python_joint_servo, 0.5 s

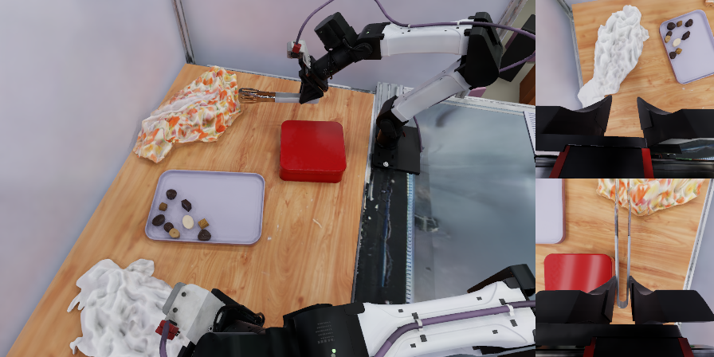R joints -13 58 39 -26 -19 -16, 280 -323 133, 73 16 -67, 20 -98 -2, 25. L joints 22 66 65 -44 23 22, 301 368 232, 75 -13 -65, -16 -99 0, 49. Camera 192 428 817, 14 -54 -83, -97 -24 -1
right.servo_j([-0.228, 1.010, 0.686, -0.456, -0.325, -0.286])
right.gripper.move(0.025)
left.servo_j([0.383, 1.146, 1.134, -0.768, 0.409, 0.379])
left.gripper.move(0.049)

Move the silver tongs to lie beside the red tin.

right.servo_j([-1.167, 1.118, 0.622, -0.903, -0.864, -1.361])
right.gripper.move(0.000)
left.gripper.move(0.050)
